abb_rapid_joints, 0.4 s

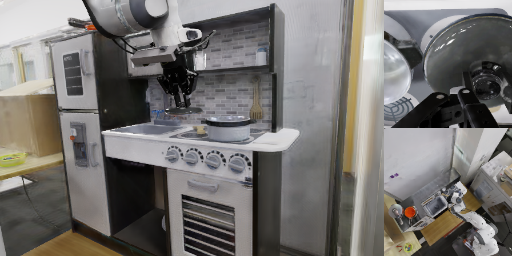R joints -20 24 16 -113 -7 154 -2, 697 -44 108, 34 3 -94, -2 100 2, 31. Camera 114 -472 145, 81 56 -16, 56 -83 -4
MoveAbsJ [-20.3,24.0,16.5,-112.7,-6.8,154.3,-1.9], vmax, fine, tool0;
g_MoveTo 31.1;

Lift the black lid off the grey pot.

MoveAbsJ [-13.0,29.2,10.7,-115.4,-12.6,163.0,7.1], vmax, fine, tool0;
g_MoveTo 0.0;
